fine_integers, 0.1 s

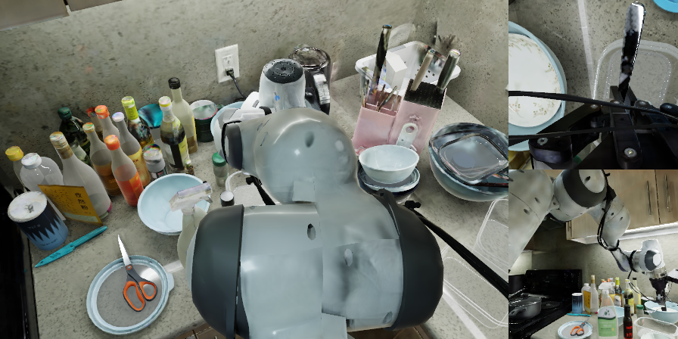R 678 -264 145, 24 -10 -97, -97 6 -25, 8. Camera 78 11 877, 61 -21 -76, -34 -94 -1
67802,-26371,14457,-20488,22020,-3597,840

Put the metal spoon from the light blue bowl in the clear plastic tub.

67230,-25519,14333,-20551,21569,-3644,39
